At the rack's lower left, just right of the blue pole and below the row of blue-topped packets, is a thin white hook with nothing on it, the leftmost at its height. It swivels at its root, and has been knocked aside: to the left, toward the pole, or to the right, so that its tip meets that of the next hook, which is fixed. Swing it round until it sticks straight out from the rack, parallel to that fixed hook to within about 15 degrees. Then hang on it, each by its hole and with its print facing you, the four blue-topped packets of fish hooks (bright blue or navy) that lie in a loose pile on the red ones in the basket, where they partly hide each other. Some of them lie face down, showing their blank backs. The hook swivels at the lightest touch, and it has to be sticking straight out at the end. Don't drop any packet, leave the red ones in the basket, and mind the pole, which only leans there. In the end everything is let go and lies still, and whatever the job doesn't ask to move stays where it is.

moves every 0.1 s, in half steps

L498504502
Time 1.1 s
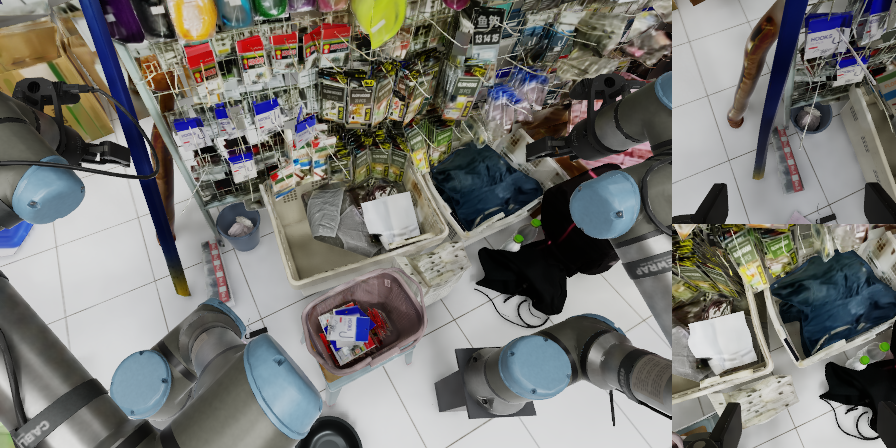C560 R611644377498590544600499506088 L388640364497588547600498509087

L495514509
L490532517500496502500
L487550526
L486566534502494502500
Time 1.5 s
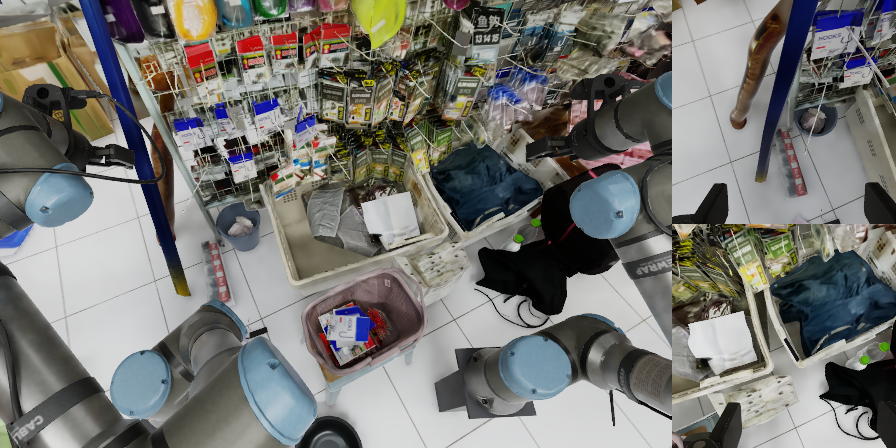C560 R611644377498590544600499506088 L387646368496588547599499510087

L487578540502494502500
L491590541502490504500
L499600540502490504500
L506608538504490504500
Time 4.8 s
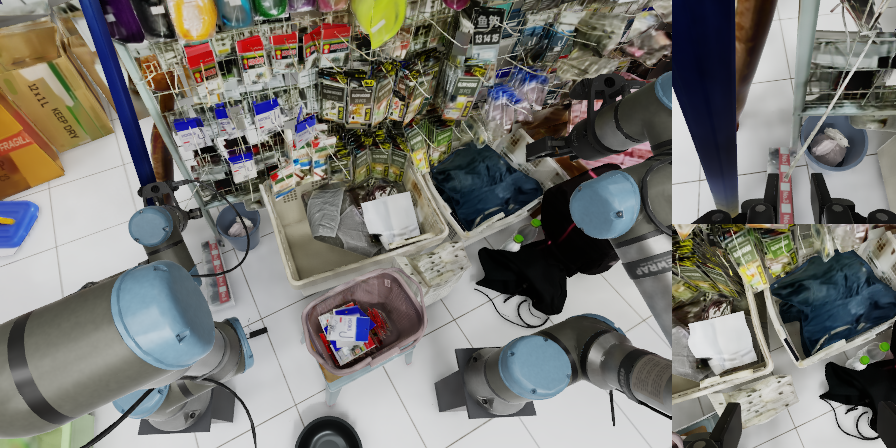C560 R611644377498590544600499506088 L396715381480579558594500533023

L496518517
L500516516
L511508511502500502500
L525502505
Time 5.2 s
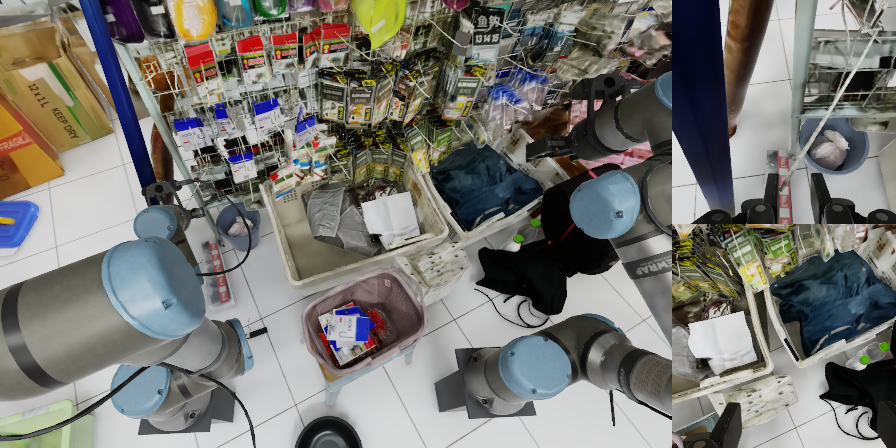C560 R611644377498590544600499506088 L397718384479578559594500533023

L526500501504498502500
L526500501
L528500501504498502500
L528500501
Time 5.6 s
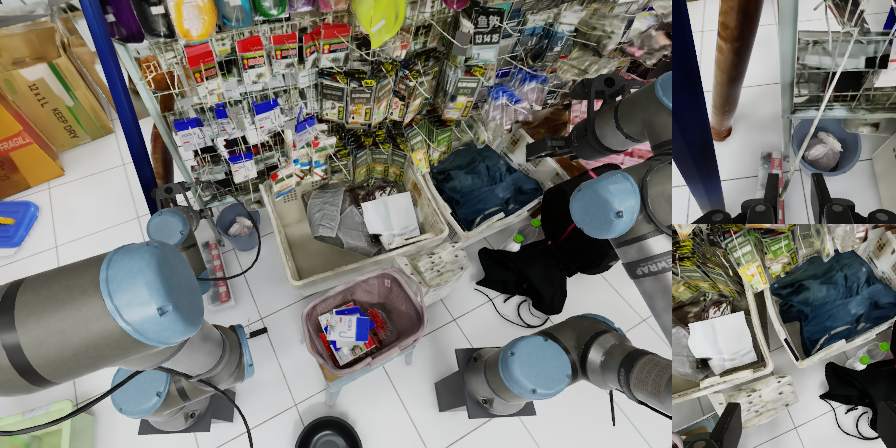C560 R611644377498590544600499506088 L402717384478577560594500534023

L527500503504498502500
L529500503504498502500
L527500503
L526500501504498502500
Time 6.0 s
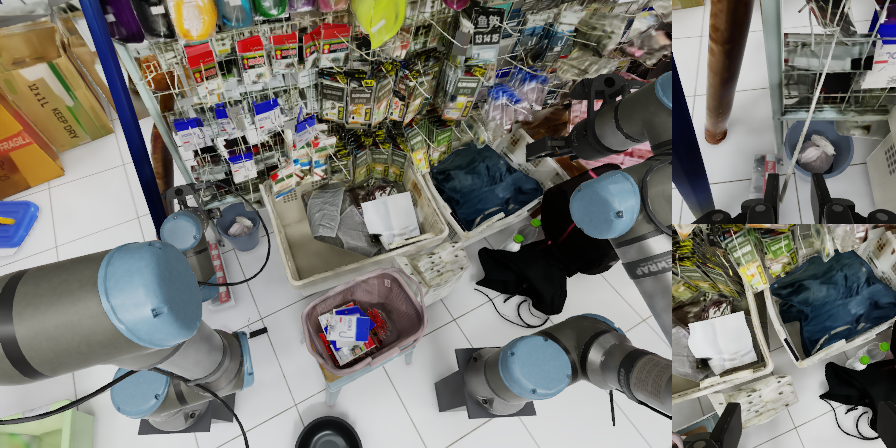C560 R611644377498590544600499506088 L406717384477575562594500535023

L527500503504498502500
L529500503504498502500
L527500505504498502500
L527498507504498502500
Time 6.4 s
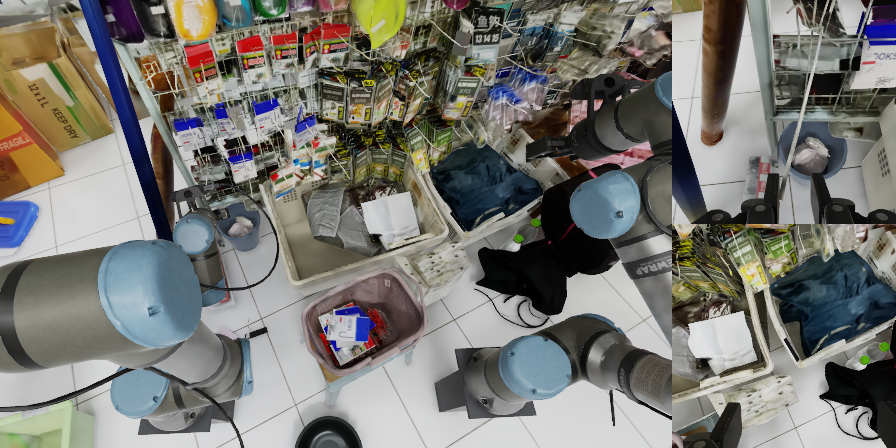C560 R611644377498590544600499506088 L412718385475573563593500537023

L525498509504498502500
L527498509504498502500
L525500509504498502500
L527500509504498502500
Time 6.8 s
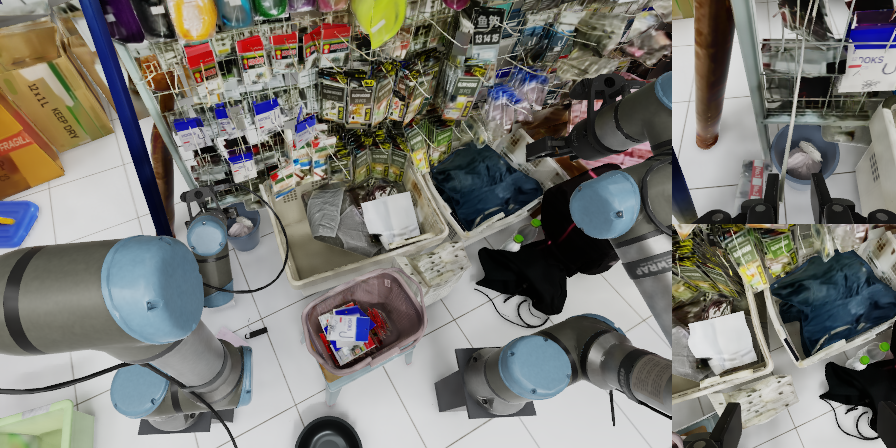C560 R611644377498590544600499506088 L417718386474572565593500538023

L523498507
L521496508504498502500
L519496506
L515496506
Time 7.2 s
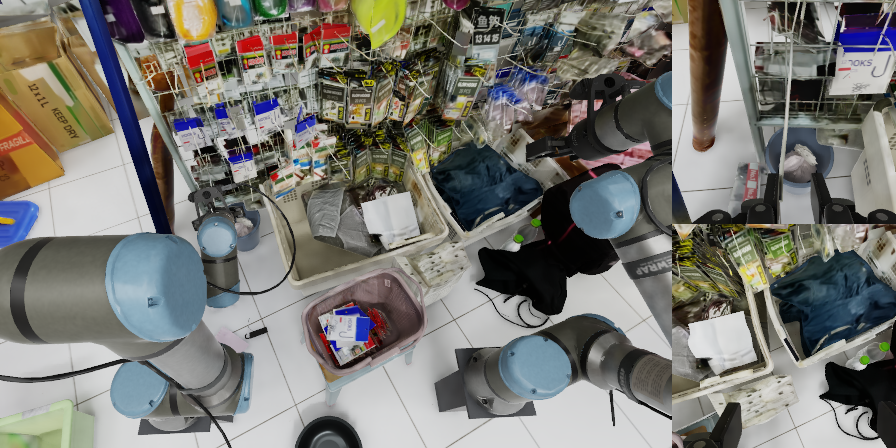C560 R611644377498590544600499506088 L420717387472570566592500539023

L512488497502500500540
L507480489502500500540
L506476485502500500540
L506476485500500500540
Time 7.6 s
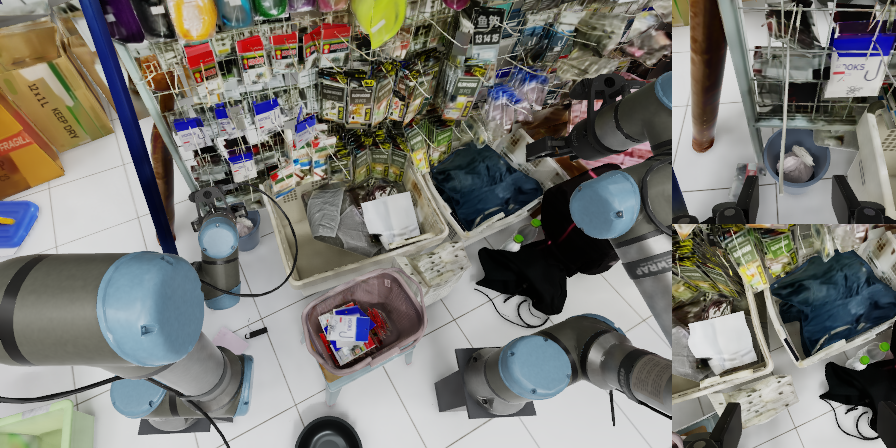C560 R611644377498590544600499506088 L422714385472570566592500539057

L506476483500500500536
L504478483500500500523
L503488492500500500510
L502496498
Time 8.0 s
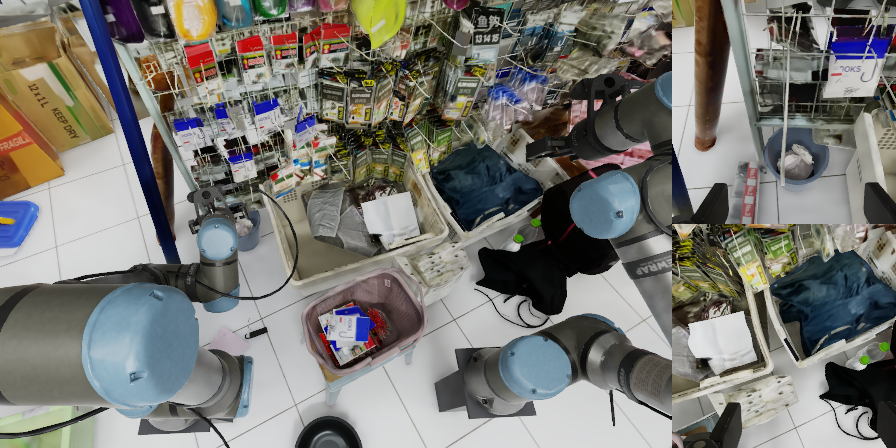C560 R611644377498590544600499506088 L422711383473570566592500539087

hold
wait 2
L520500502
L566500496
L608500491
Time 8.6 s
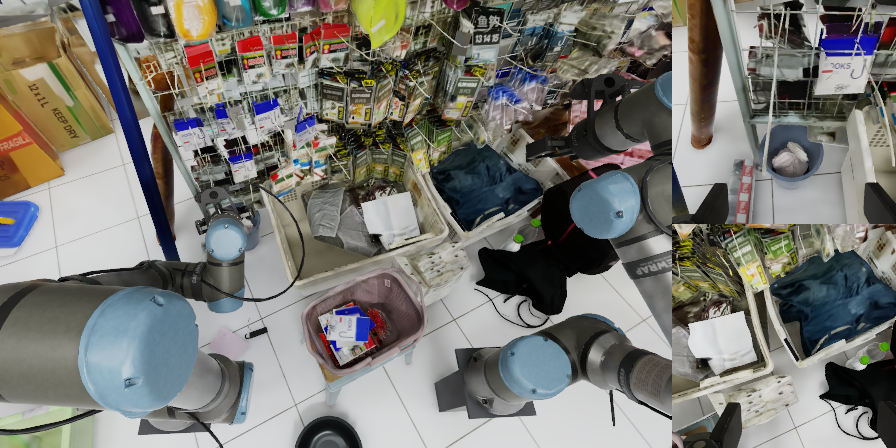C560 R611644377498590544600499506088 L430711382472570566592500539087

L601500488
L554500494
L514500496
hold
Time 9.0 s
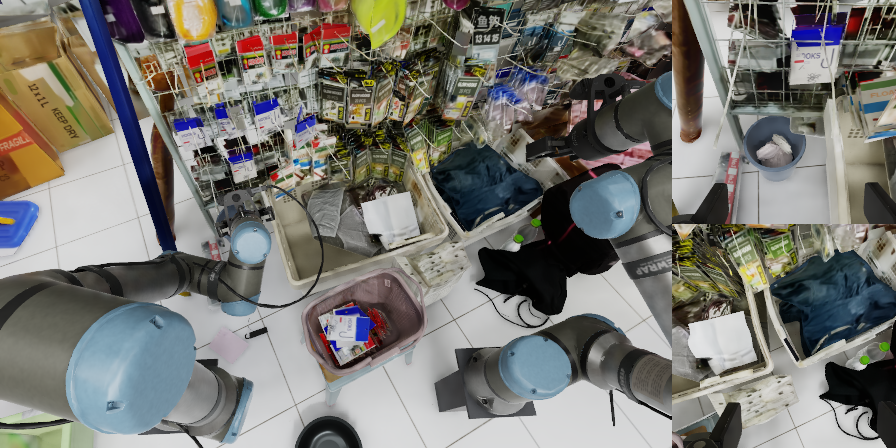C560 R611644377498590544600499506088 L439711381472570566592500539087

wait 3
L508502499498502502500
L526508499493512505500
L554514496485526510500
L581520488476542515500
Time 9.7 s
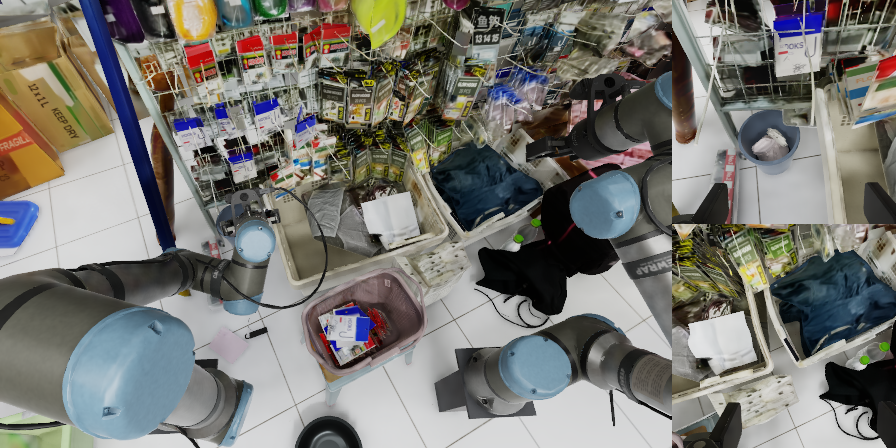C560 R611644377498590544600499506088 L445713381476573565596506529087

L606524477470556518500
L627526463464566522500
L639526447463576525500
L647524428461582527500
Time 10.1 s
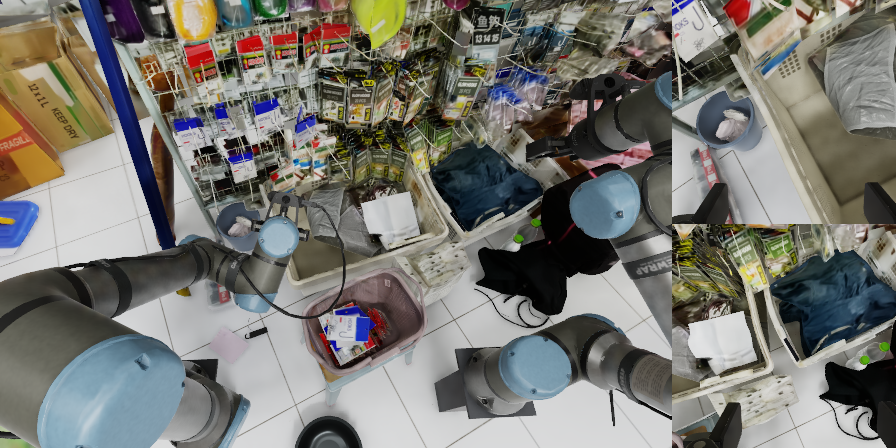C560 R611644377498590544600499506088 L468717373491584554596521484087

L646522410459590525500
L642514393459592525500
L633508378460594523500
L621502365464592522500
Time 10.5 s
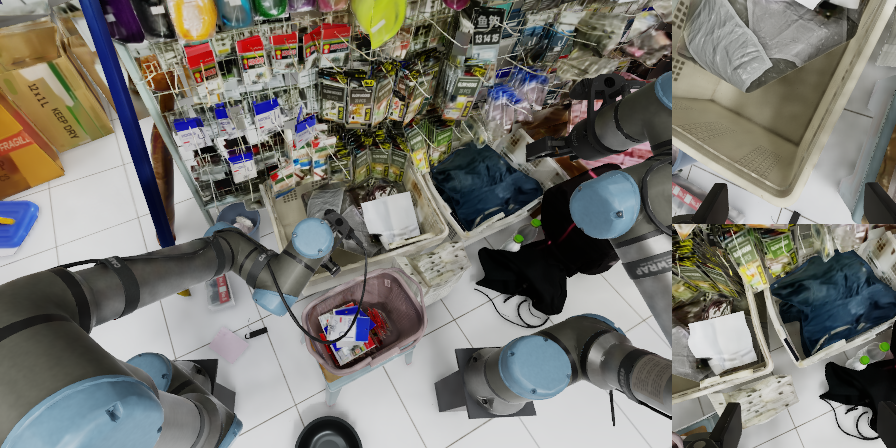C560 R611644377498590544600499506088 L493720353502595532566523428087

L604496359466590518500
L586490359468584518500
L569486367469576514500
L554484379473566511500
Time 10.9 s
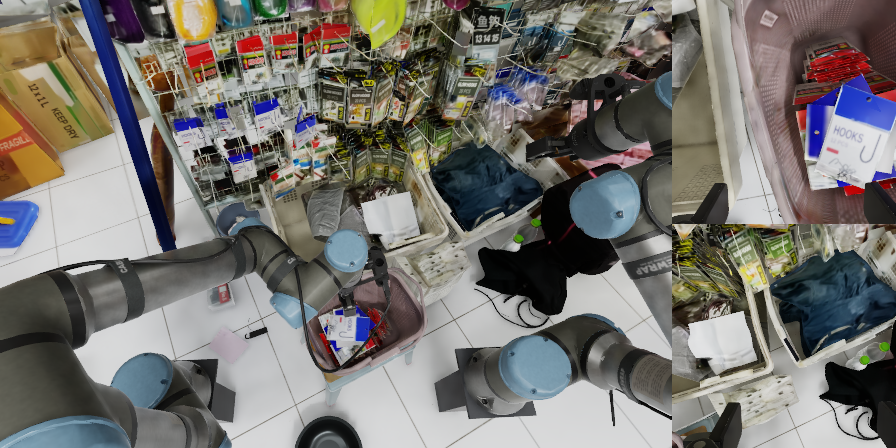C560 R611644377498590544600499506088 L509719328503599510519509402087

L538486397479554509500
L525486421485540506500
L512490452490524503500
L506494481496510500500
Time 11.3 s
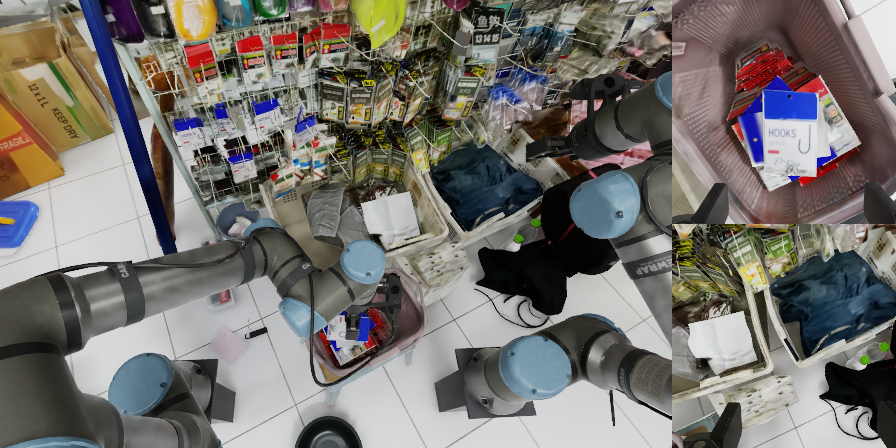C560 R611644377498590544600499506088 L513717315500600500495500400087

L502498496
hold
hold
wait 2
L500516502
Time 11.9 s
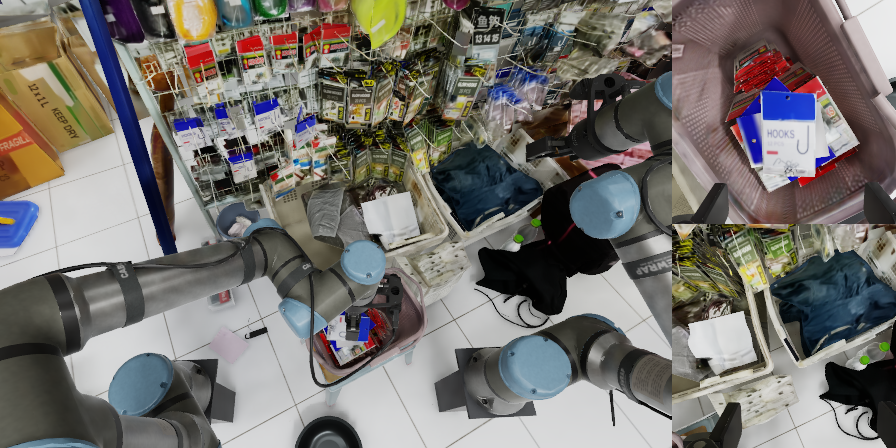C560 R611644377498590544600499506088 L513717315500600500495500400087

L501554506
L497600508
L489628507
L482620502498498502500
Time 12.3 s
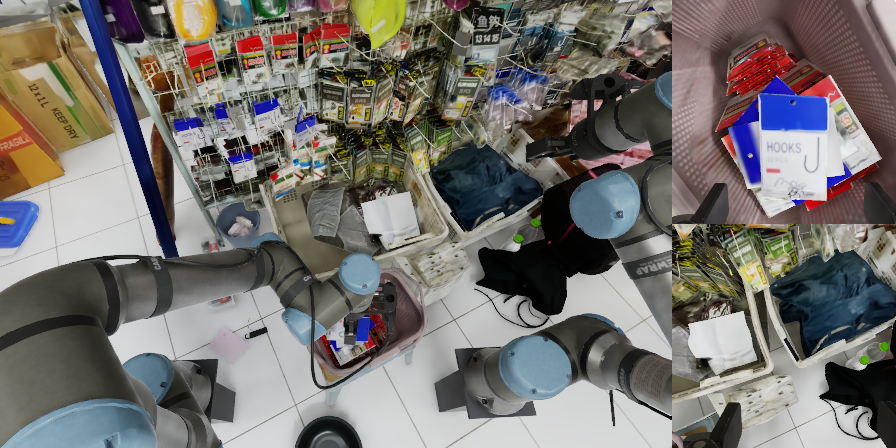C560 R611644377498590544600499506088 L512734316501600500495500400087

L484586500
L492540499
L498512500
hold
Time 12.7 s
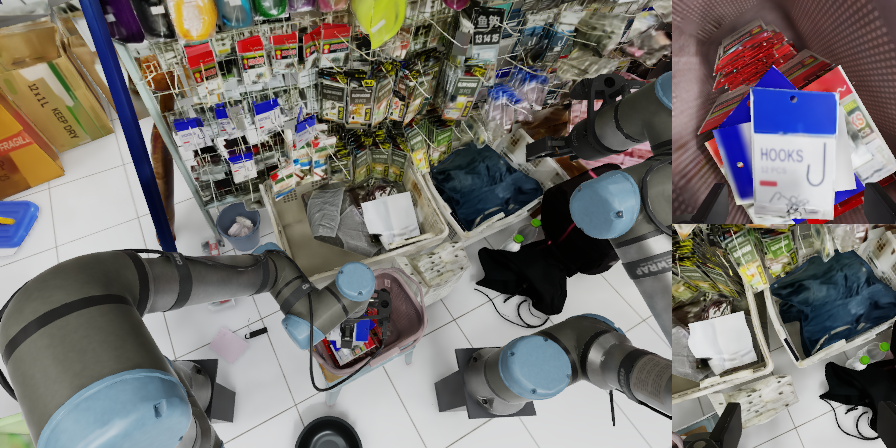C560 R611644377498590544600499506088 L511741315500600500495500400087

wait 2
L506510499500500498490
L512520499500500496490
L512522499500500496491
L512522499
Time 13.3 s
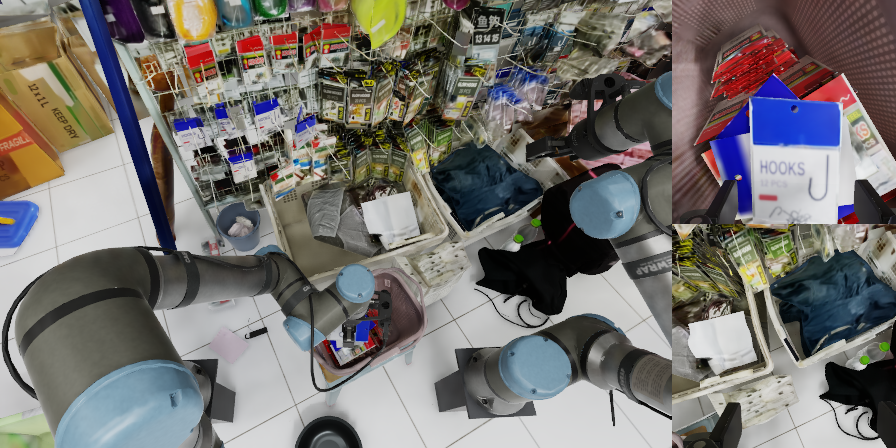C560 R611644377498590544600499506088 L512744316502600500495500400077

L514524498498500498500
L512520497
L512518499500500496500
L512518501
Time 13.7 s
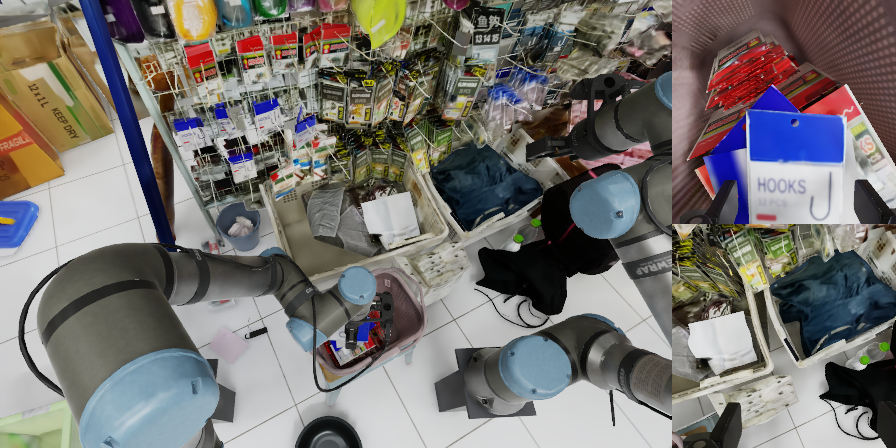C560 R611644377498590544600499506088 L514748315503600499495499400077

L514522498500502496500
L508520499
L504518500
L500514500
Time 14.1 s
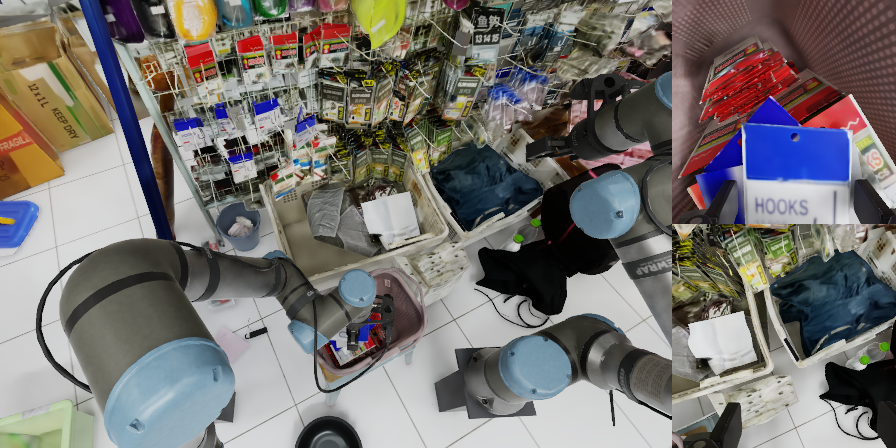C560 R611644377498590544600499506088 L516751315504600499495499400077

L500510498
L500508500
L500506500
L500504500
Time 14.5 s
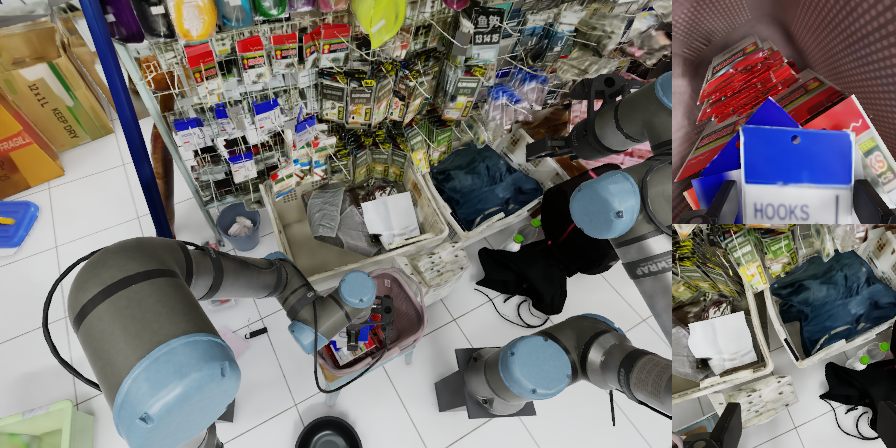C560 R611644377498590544600499506088 L516753315504600499495499400077

L500502498500500500477
L500502498500500500477
L500502498500500500478
L498502500498500500485
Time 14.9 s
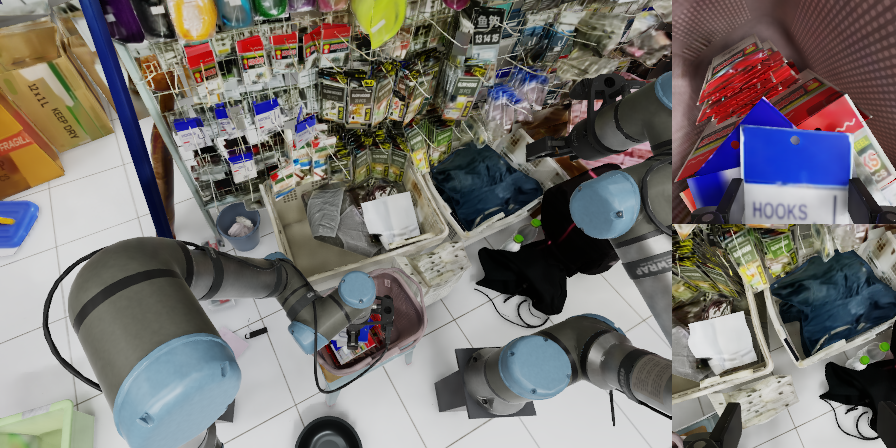C560 R611644377498590544600499506088 L516753315505600499495499400068

L500502500498500500485
L500500500500500500485
hold
hold
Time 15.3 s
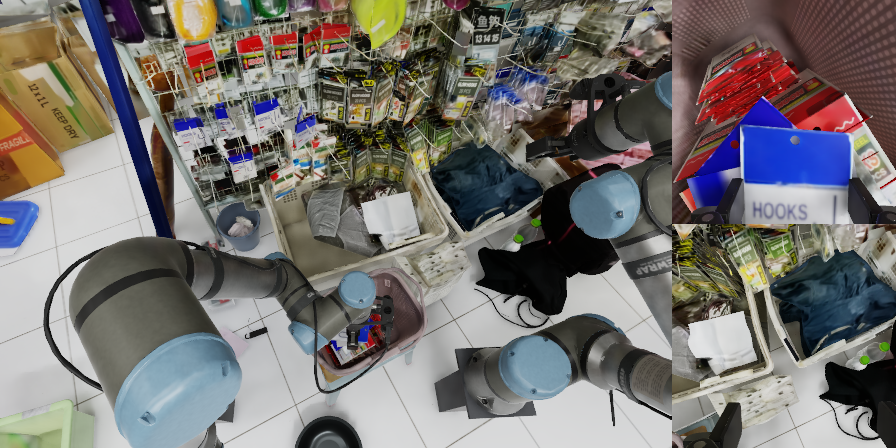C560 R611644377498590544600499506088 L516753315504600499495499400068

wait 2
L500496500
L500492500
L500480500
L500472500
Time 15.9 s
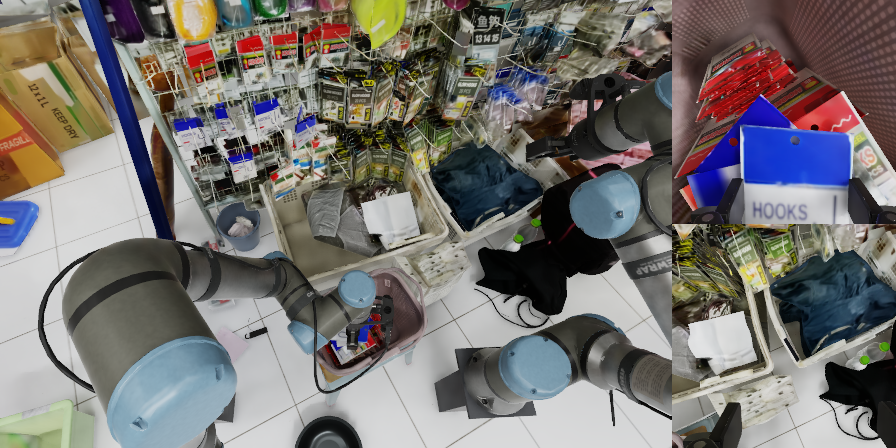C560 R611644377498590544600499506088 L515751315504600499495499400068

L502466502
L502468502
L502480502
L502490502
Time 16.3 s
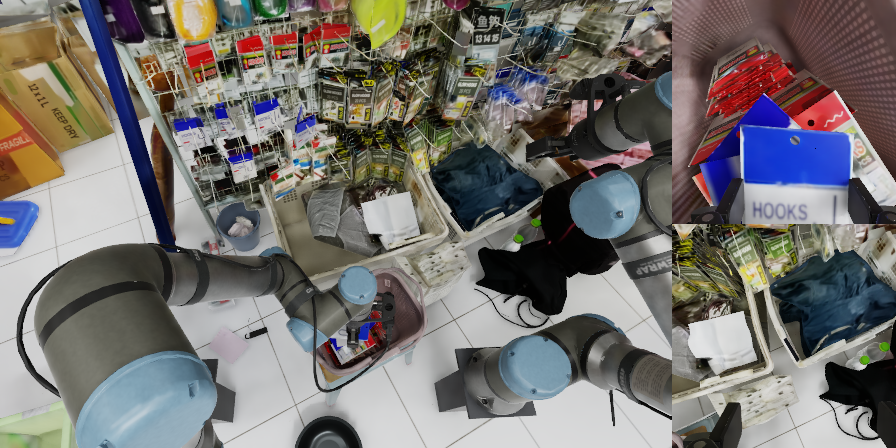C560 R611644377498590544600499506088 L515746315504600499495499400068

hold
hold
L501480506502494500490
L502428516508482497490
L497362527517468494490
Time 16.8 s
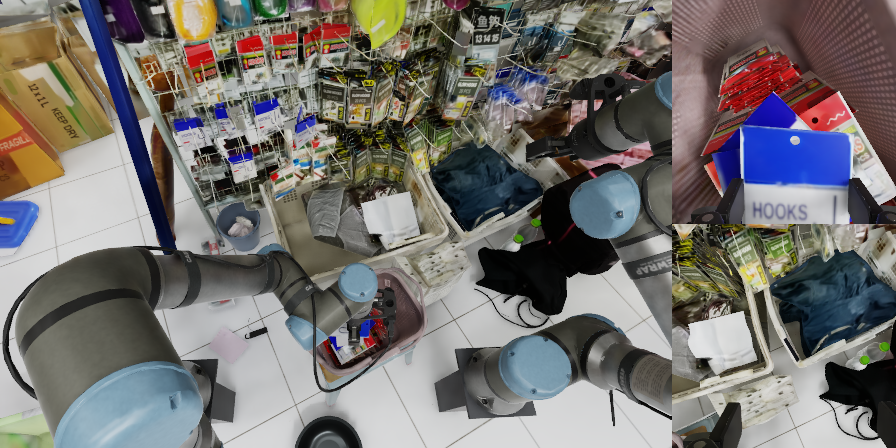C560 R611644377498590544600499506087 L516742316504600500498500400068

L485312530523458491490
L472298519525454489490
L465320508521458487490
L472376501515470490490
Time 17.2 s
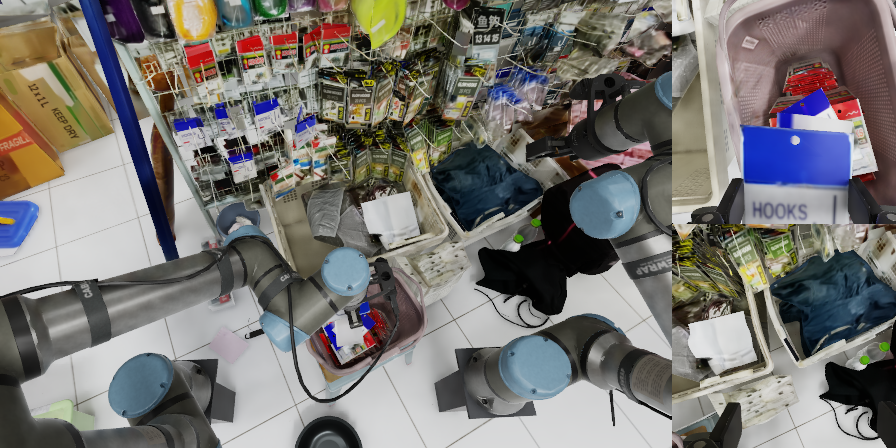C560 R611644377498590544600499506087 L511706320509598518528514405068

L484442500507486495490
L496486500
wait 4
L500502504
L501506512502496498490
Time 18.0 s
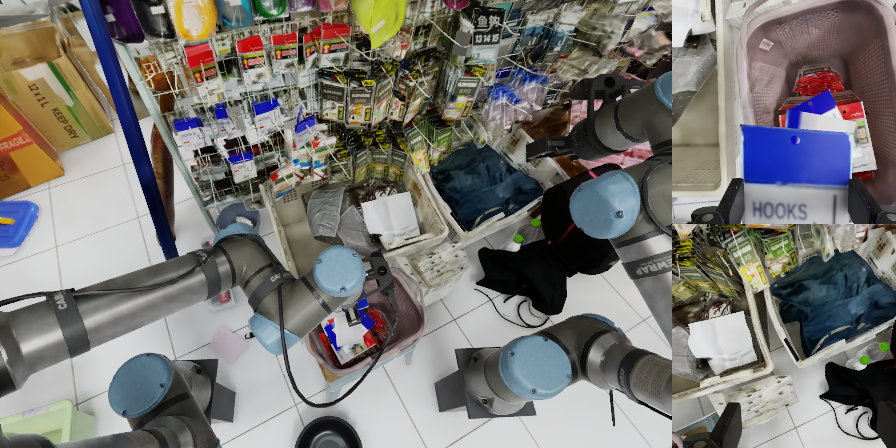C560 R611644377498590544600499506087 L510701320510597520532516407068

L501514526504492498490
L499522540505486495490
L496528555507484495490
L492534567509480493490
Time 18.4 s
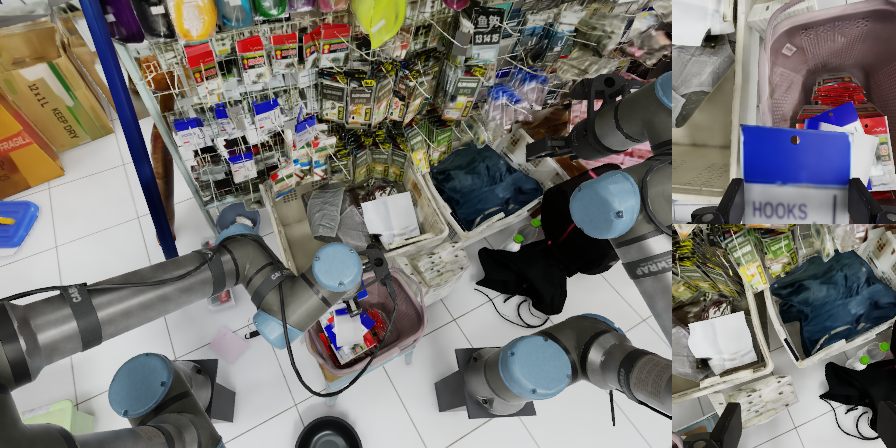C560 R611644377498590544600499506087 L509705328511596525540519410068

L489540576511476493490
L482544585513472490490
L474546590515468490490
L465546595515466488490
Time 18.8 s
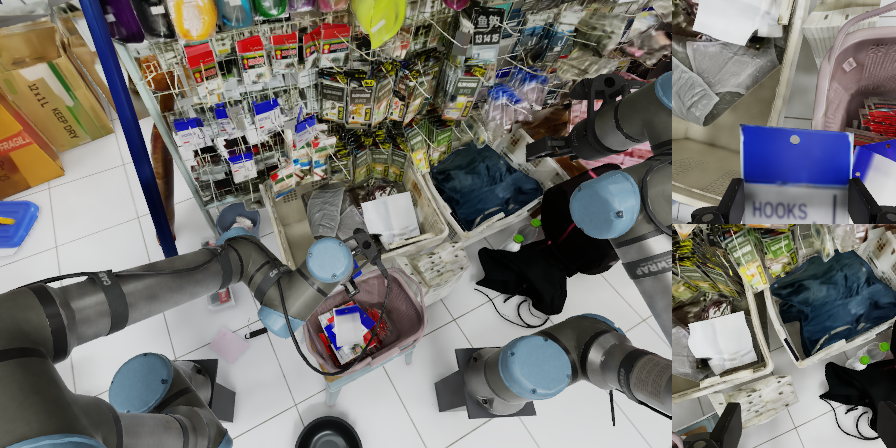C560 R611644377498590544600499506087 L507712341511593534554522419068

L457548596517464488490
L447548597517462488490
L435548594519460488490
L426544589520460486490
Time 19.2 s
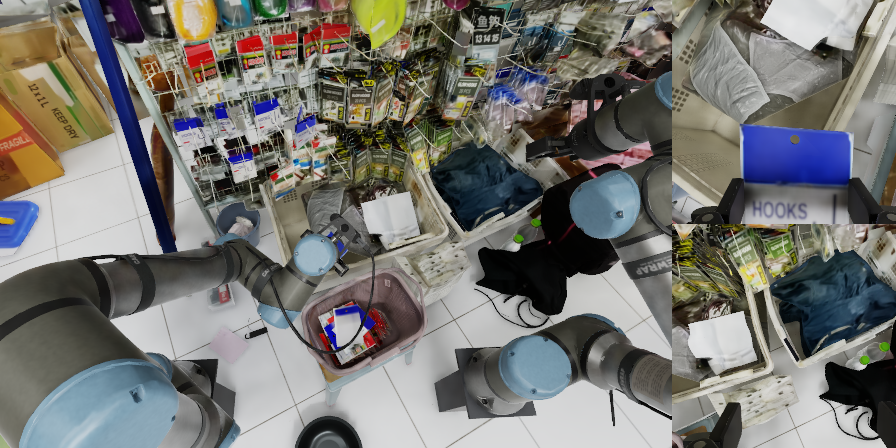C560 R611644377498590544600499506087 L496721361509587548576526440068

L415540583520458486490
L408536575520458486490
L401532566522456485490
L396528557522458485490
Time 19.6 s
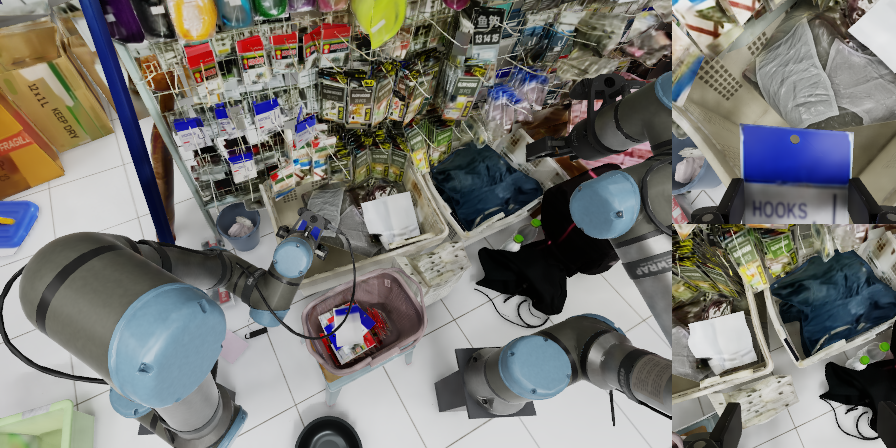C560 R611644377498590544600499506087 L479728374502579561591524466068

L391522545523458487490
L388514537523458487490
L388510525523458487490
L391504517523460487490
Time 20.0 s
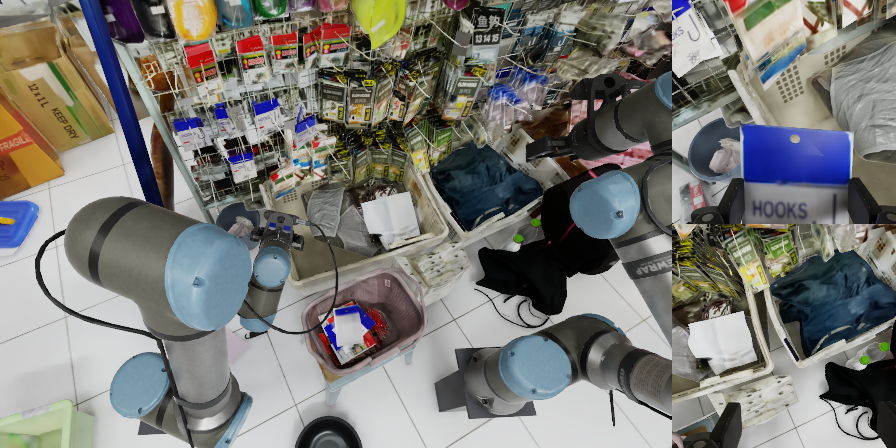C560 R611644377498590544600499506087 L459730380491570571598519494068

L394498506523462487490
L399494500523464489490
L405490493521466489490
L412488488519470490490
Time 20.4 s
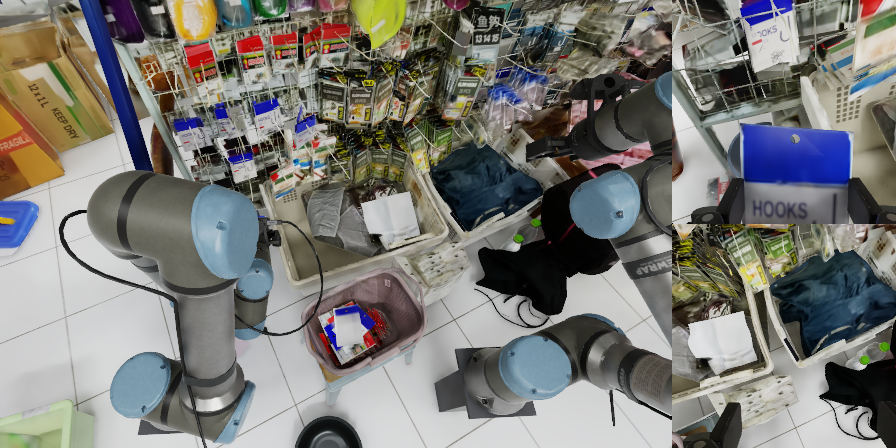C560 R611644377498590544600499506087 L441729380478560577598511519068

L420486485519472490490
L428486484517474492490
L438486483515476494490
L448486484511482495490
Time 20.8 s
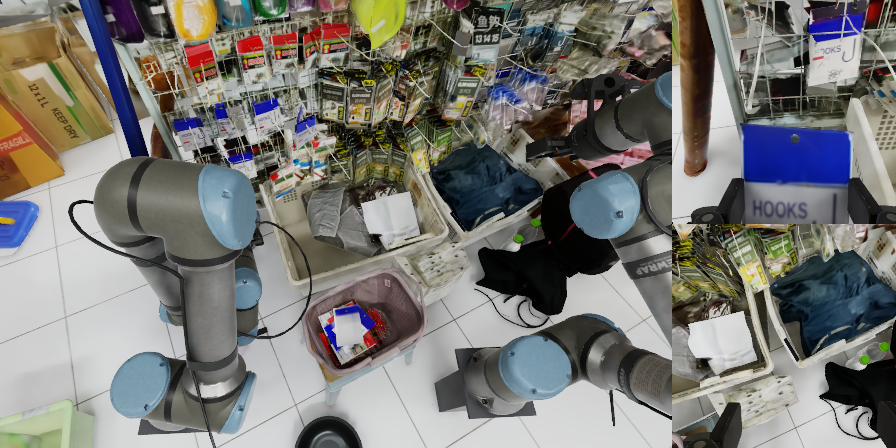C560 R611644377498590544600499506087 L428726377469553579594504535068

L458488485509486495490
L471492489508490497490
L483496494506492499490
L492498497
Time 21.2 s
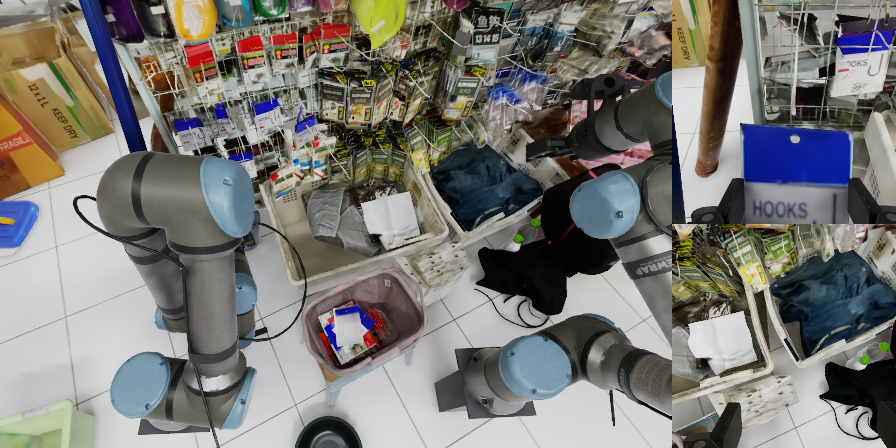C560 R611644377498590544600499506087 L423725375465550579591500541068

hold
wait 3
L499498508
L495496513
L494496517
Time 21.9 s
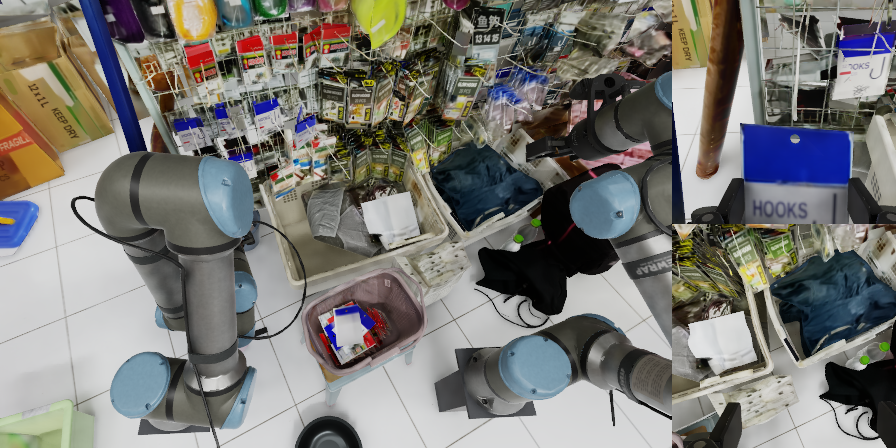C560 R611644377498590544600499506087 L423724377464550579591500541068

L495498513
L495500513
L495500511
L495500511
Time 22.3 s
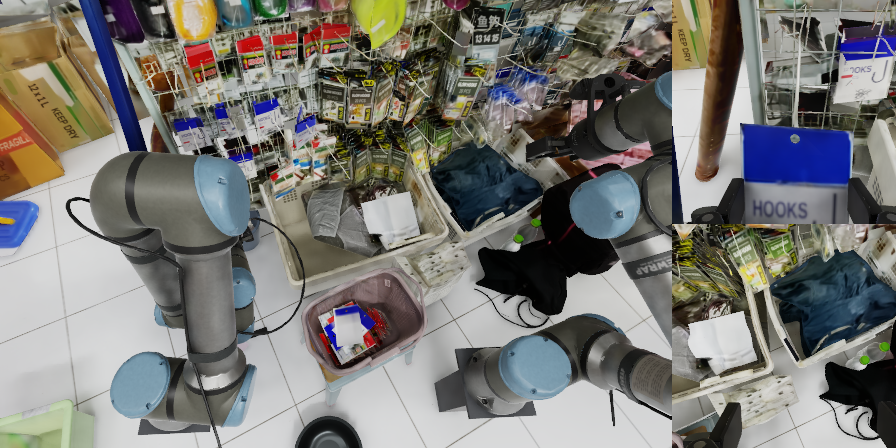C560 R611644377498590544600499506087 L422724379464550579591500541068

L497500510
L497500510
L497500508
L499500506
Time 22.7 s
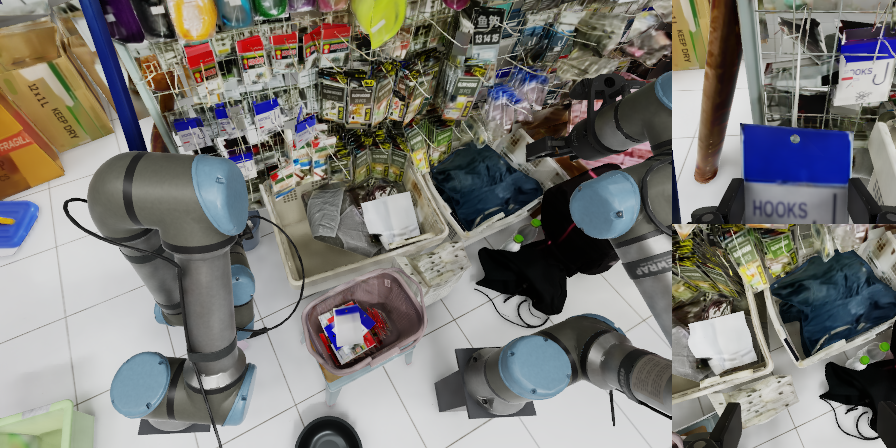C560 R611644377498590544600499506087 L421724380464550579591500541068

L498500504
L499502506
L497502506
L497502506
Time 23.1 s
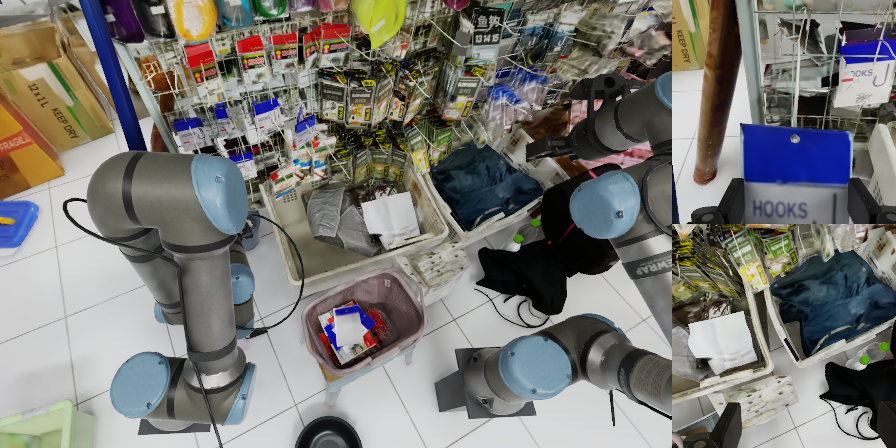C560 R611644377498590544600499506087 L421724381464550579591500541068

L496502504
L499502506
L499502506
L499502506
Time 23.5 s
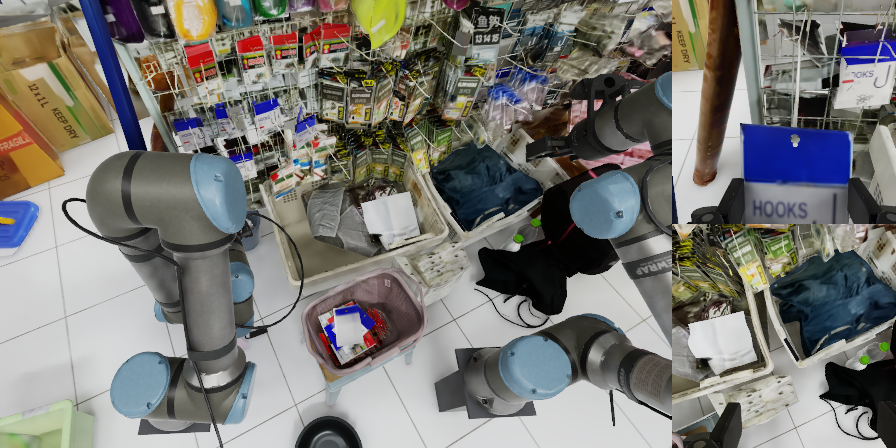C560 R611644377498590544600499506087 L421724382464550579591500541068

L496502504
L497502506
L497502506
L498502504
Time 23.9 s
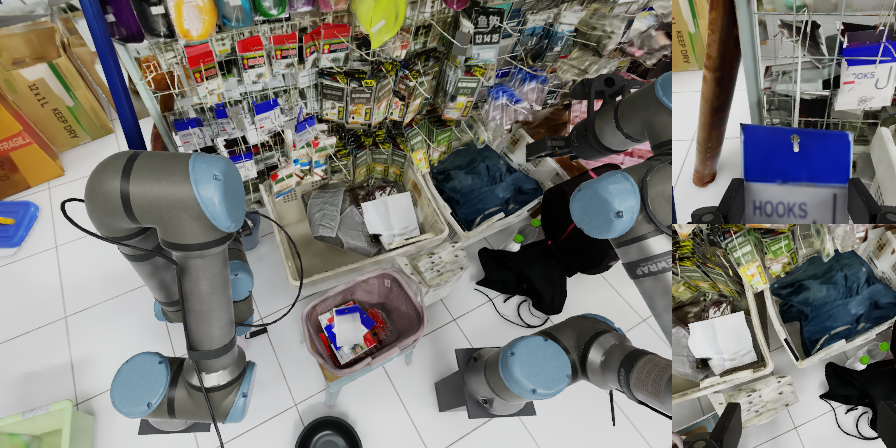C560 R611644377498590544600499506087 L420724383464550579591500541068

hold
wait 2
L497504510
L494506519
L494506519
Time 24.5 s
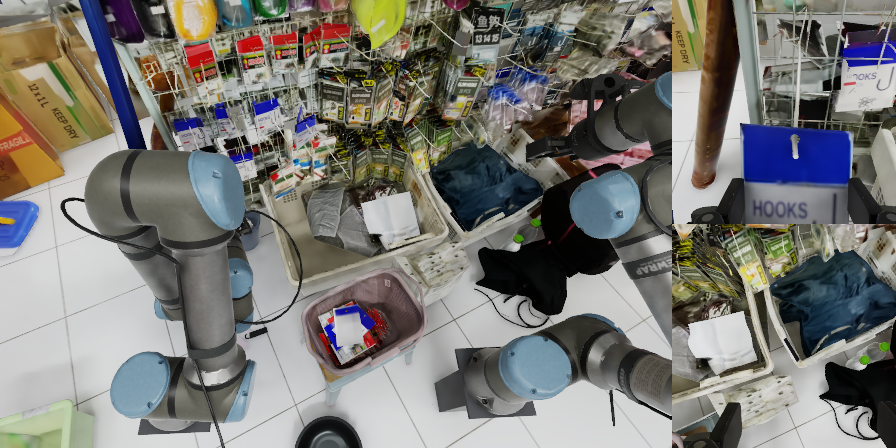C560 R611644377498590544600499506087 L419725385464550579591500541068

L494504517
L494504517
L492504519
L494504517
